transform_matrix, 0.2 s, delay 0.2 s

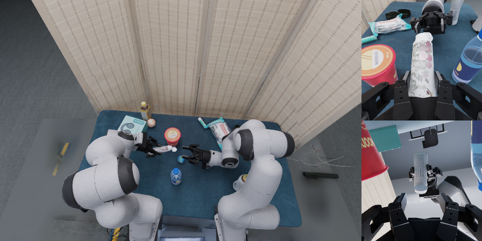R 334 32 167, 9 98 19, -98 5 20, 55. L 345 184 164, 5 -80 -60, -100 -6 0, 38. Camera -101 44 1253, 52 2 -85, 4 -100 1
right matrix: -0.185 -0.979 0.087 0.334 0.199 0.049 0.979 0.032 -0.962 0.199 0.186 0.167; gripper: 0.055
left matrix: 0.033 -0.998 0.050 0.345 -0.595 -0.060 -0.802 0.184 0.803 -0.003 -0.596 0.164; gripper: 0.038

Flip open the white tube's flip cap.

right matrix: -0.195 -0.977 0.090 0.336 0.196 0.051 0.979 0.033 -0.961 0.209 0.181 0.165
left matrix: 0.033 -0.998 0.049 0.345 -0.596 -0.059 -0.801 0.184 0.802 -0.003 -0.597 0.164; gripper: 0.000
